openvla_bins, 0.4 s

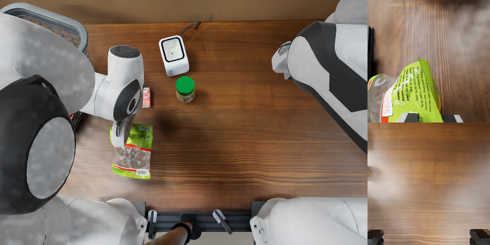R 295 -112 627, 0 32 95, 100 1 0, 78. L -174 21 824, -14 66 74, 11 -73 67, 20. Camera 902, -2 -32 -95

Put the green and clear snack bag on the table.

128 128 128 128 128 128 255 130 135 147 129 127 127 23
